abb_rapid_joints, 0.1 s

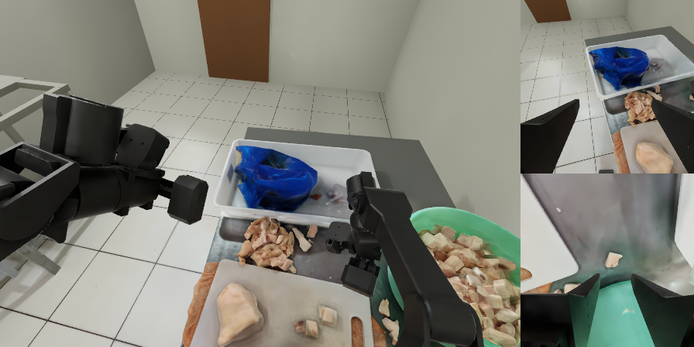R joints 15 135 117 -67 19 -69, 478 -160 61, 18 -29 -94, 97 -9 21, 38. L joints -1 70 74 -44 1 -1, 354 223 293, 78 -2 -63, -1 -100 1, 86. Camera 143 -25 605, 65 28 -71, 40 -92 0
T_ROB_R: MoveAbsJ [15.5,134.5,117.4,-67.0,19.3,-68.6], vmax, fine, tool0;
T_ROB_R: g_MoveTo 37.5;
T_ROB_L: MoveAbsJ [-0.8,69.5,74.2,-43.7,0.6,-0.6], vmax, fine, tool0;
T_ROB_L: g_MoveTo 86.0;

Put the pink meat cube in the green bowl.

T_ROB_R: MoveAbsJ [15.3,134.7,116.3,-65.5,19.4,-69.1], vmax, fine, tool0;
T_ROB_R: g_MoveTo 38.6;
